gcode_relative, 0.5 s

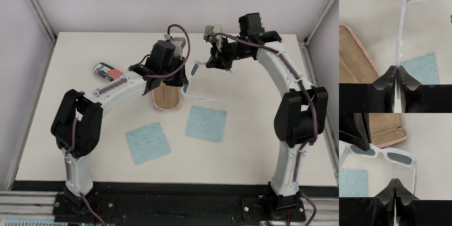R 450 -96 182, 21 81 -55, 98 -19 9, 0. L 418 -16 133, 57 -53 -63, -39 -85 36, 4. Camera -176 17 938, 49 2 -87, 3 -100 -1

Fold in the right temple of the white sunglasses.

T1 G91 G1 X22.7 Y-9.2 Z2.0 A0.1 B0.5 C0.0 S0.0
T2 G91 G1 X0.0 Y0.0 Z-0.1 A-0.2 B0.0 C0.0 S0.0
